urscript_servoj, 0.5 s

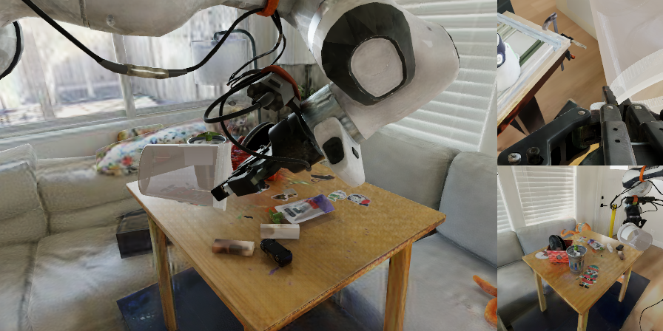R joints -13 15 -17 -91 28 56 33, 425 -88 156, -47 67 -58, 83 55 -4, 6. Camera 136 -454 391, 64 67 -39, 71 -70 -3
servoj([-0.2247, 0.2616, -0.2990, -1.5814, 0.4900, 0.9764, 0.5731])
rq_move(238)

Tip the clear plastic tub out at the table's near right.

servoj([-0.1857, 0.1564, -0.2958, -1.4621, 0.3290, 1.2119, 0.5304])
rq_move(255)
